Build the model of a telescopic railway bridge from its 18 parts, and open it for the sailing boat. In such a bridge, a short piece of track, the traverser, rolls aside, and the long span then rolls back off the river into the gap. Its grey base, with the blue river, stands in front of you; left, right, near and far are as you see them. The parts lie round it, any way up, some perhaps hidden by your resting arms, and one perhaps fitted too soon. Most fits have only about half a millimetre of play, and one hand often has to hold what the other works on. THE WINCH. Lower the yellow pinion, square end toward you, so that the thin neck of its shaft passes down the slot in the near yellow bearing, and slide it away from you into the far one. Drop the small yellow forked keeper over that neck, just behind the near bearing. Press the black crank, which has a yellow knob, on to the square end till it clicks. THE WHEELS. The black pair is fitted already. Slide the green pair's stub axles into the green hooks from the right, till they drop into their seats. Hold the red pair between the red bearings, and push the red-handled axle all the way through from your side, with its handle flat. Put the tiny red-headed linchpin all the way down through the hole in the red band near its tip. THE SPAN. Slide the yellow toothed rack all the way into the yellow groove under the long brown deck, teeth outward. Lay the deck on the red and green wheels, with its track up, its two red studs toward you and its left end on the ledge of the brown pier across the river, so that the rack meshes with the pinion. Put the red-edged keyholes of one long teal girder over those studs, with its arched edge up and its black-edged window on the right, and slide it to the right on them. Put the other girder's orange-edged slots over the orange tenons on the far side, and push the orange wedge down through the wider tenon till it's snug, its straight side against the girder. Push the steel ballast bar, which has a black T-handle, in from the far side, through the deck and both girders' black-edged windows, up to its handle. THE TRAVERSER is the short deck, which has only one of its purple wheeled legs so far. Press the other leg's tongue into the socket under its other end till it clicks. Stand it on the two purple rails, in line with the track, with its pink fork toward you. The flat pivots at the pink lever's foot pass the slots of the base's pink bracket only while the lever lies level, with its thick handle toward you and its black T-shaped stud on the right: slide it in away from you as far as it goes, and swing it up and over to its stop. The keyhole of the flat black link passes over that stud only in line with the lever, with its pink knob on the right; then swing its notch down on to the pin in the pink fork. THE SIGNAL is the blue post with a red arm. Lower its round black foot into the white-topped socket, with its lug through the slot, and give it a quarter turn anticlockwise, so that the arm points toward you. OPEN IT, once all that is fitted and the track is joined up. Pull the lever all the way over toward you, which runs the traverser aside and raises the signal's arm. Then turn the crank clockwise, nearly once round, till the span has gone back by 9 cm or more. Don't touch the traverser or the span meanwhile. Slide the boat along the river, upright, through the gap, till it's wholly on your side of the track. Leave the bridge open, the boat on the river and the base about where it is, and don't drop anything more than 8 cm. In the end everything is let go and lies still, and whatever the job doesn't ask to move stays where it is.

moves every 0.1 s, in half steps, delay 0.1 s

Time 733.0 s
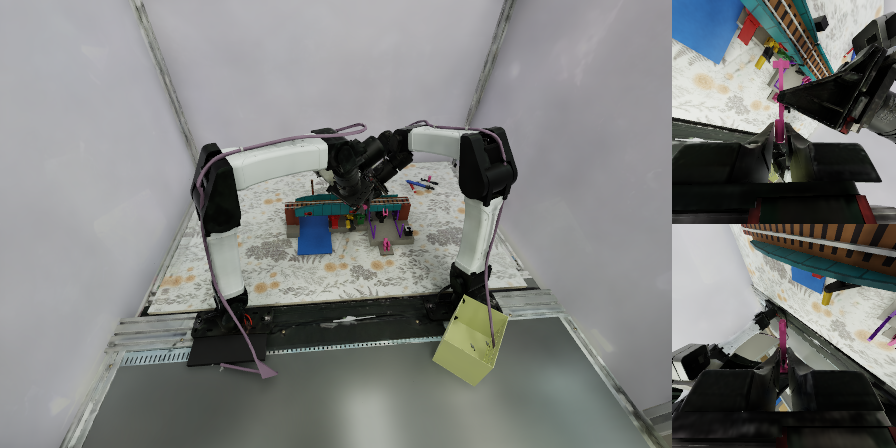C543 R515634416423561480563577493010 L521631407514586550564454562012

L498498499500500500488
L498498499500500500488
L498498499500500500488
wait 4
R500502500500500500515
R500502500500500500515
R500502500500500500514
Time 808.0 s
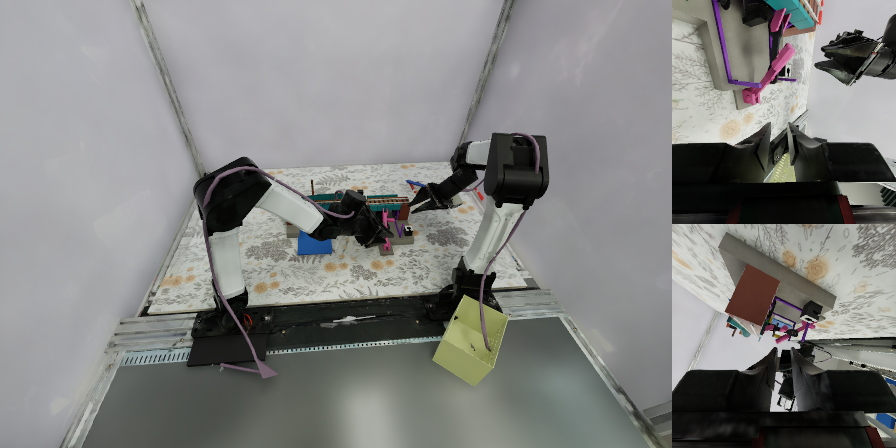C543 R565652430443582509539537416022 L542656402571553547559419502028

R561534494513448461500 L502522446505546534500
R557532499511448459500 L499524452503540527500
R556530506511446462500 L497524461500528521500
R554530507511446462500 L496522470498520514500
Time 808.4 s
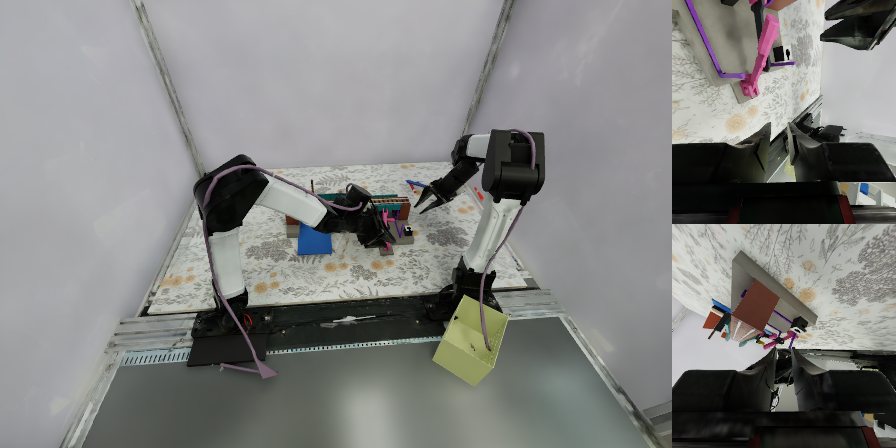C543 R572654432454588506561537430023 L542657398572559537567426489028

R551528512508444462500 L500516476498514511500
R546528513507442464500 L503510481499510507500
R540528518506442466505 L504506483498508506500
R537528521506442466505 L503506484498508506500
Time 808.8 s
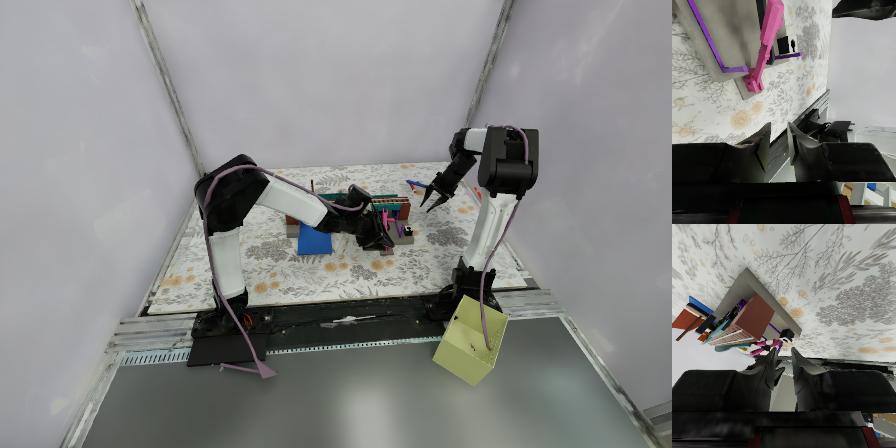C543 R577656437464593504580533450024 L541659397571561535568428487028

R536526523506442466505 L503504487497506503500
R533524529506442466500 L501504490
R531524532507440467500 L500504494
R530524536507442467500
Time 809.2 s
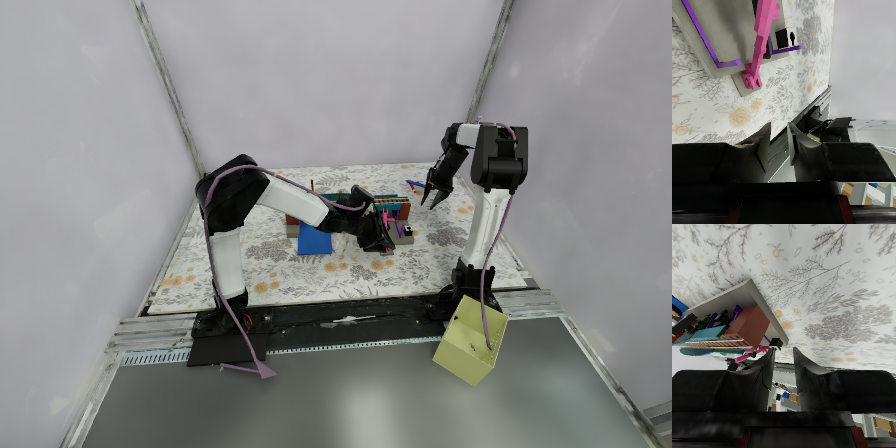C543 R579657443474597502593526474028 L542659395571563532569429486028

R527526536506442466500
R526524541506442466500
R523522544506442466500
R522522545506442466500
